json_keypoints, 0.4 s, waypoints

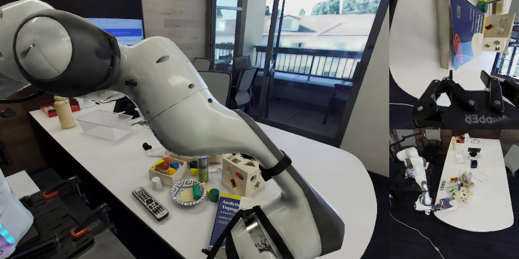R 449 -517 101, 71 31 -63, 58 24 78, 66. Camera 32 -597 640, 70 58 -43, 63 -77 -1
{"arm": {"points": [363.3, -554.5, 176.2, 423.6, -527.8, 67.2, 473.6, -506.9, 133.8]}}

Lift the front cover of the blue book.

{"arm": {"points": [389.0, -551.8, 156.9, 448.1, -525.6, 46.9, 499.0, -504.0, 113.5]}}
